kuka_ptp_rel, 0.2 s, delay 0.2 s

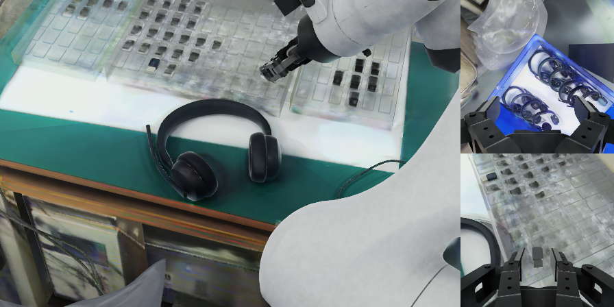R joints -71 43 32 -108 -143 203 34, 525 -495 75, 58 19 -79, 31 -95 0, 30. L joints -1 -41 0 -153 0 113 46, 335 244 312, 2 0 -100, -100 3 -2, 85. Camera -178 17 874, 56 -34 -76, -52 -85 0

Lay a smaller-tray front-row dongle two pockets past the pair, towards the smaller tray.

R: PTP_REL {A1 1.12, A2 0.76, A3 -0.58, A4 1.08, A5 -0.05, A6 0.17, A7 0.00}
R: GRIP(30.1)
